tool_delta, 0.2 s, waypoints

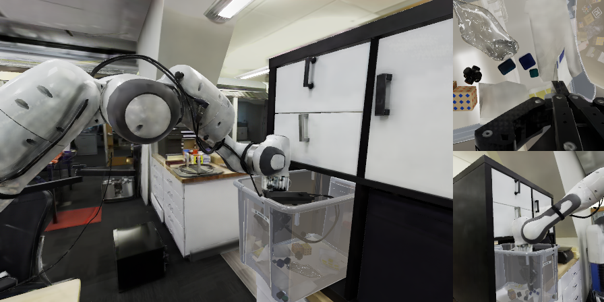R 156 397 680, -4 99 -11, -97 -6 -23, 1. Camera 542, 0 15 99, 100 -2 0

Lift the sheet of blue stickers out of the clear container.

R499491485513491492499
